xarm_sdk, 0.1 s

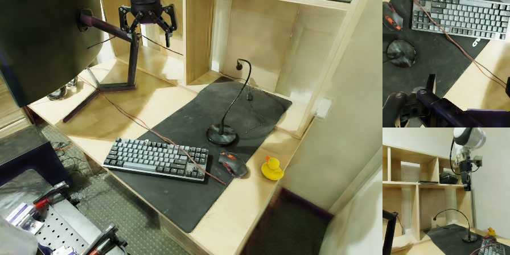R 543 -17 385, -2 -7 -100, -51 86 -5, 88. Camera 96 -467 630, 62 43 -66, 58 -82 1
arm.set_servo_cartesian([543.0, -16.8, 384.7, -177.1, -3.3, -149.7])
arm.set_gripper_position(850)

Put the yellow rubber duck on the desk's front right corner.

arm.set_servo_cartesian([624.8, -111.9, 323.9, -179.6, -0.5, -140.6])
